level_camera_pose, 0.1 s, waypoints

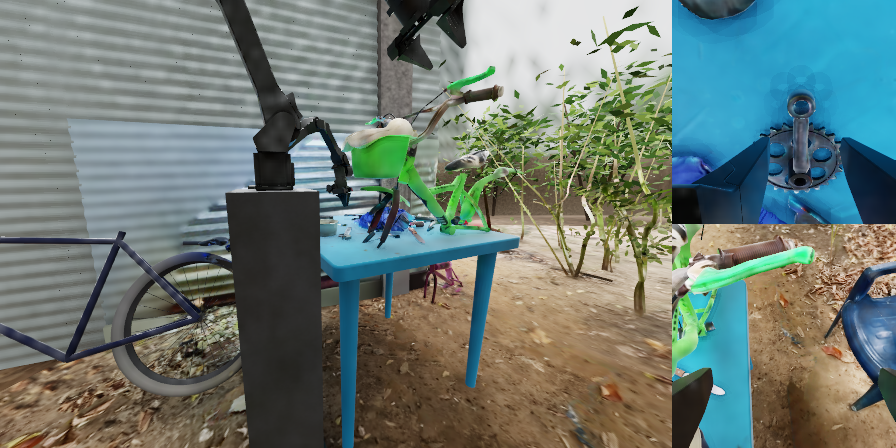R 220 -253 516, 73 65 22, 29 0 -96, 86. L 52 124 1194, 19 98 -7, 31 1 95, 38. Camera 205, 0 19 98, 100 0 0
R555437379573565522529500404086 L513531548519598493531501595038

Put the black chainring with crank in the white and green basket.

L513531549518598492532501595038
